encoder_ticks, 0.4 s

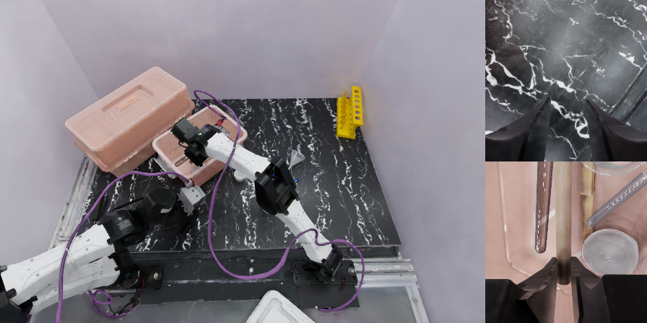R joints 50 140 133 -58 20 89, 392 120 84, 52 7 -85, -57 -71 -41, 14. L joints -51 46 30 -26 2 1, 152 109 103, 44 -60 -67, -80 -60 0, 38. Camera -153 -28 897, 54 -3 -84, -2 -100 2
2618,3642,3560,1390,2279,3059,14,1468,2573,2391,1756,2068,2062,38

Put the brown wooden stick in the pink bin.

2641,3692,3582,1431,2323,3099,0,1468,2573,2391,1756,2068,2062,38
